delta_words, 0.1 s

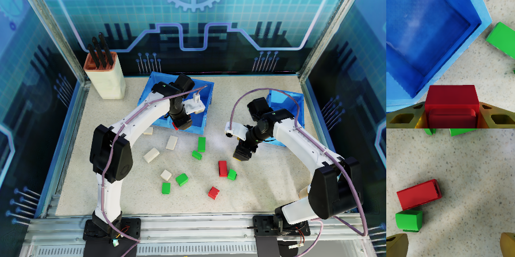R 178 793 392, -38 92 7, 31 5 95, 74. L -36 777 498, 17 96 22, 48 11 -87, 31. Camera 918, 0 86 51, 100 -1 0

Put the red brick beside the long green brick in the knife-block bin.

R left 37 down 5 near 3 tipaway 1 ccw 11 tipleft 3 open 1 L left 10 up 32 away 46 tipaway 7 ccw 10 tipright 7 close 31
